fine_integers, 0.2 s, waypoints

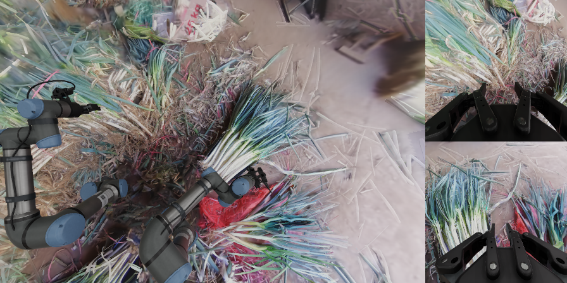R 410 -710 403, 35 -41 -84, -76 -65 1, 29. L 464 287 624, 38 4 -93, 49 -86 16, 68. Camera 309 -455 1489, 20 7 -98, 29 -96 -1
40981,-70980,40311,25538,-11675,7376,2857,46371,28655,62351,29096,8137,5867,6755

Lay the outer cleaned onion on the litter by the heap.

47962,-66842,38807,26736,-10299,6678,2813,46372,28655,62354,29098,8137,5863,6801
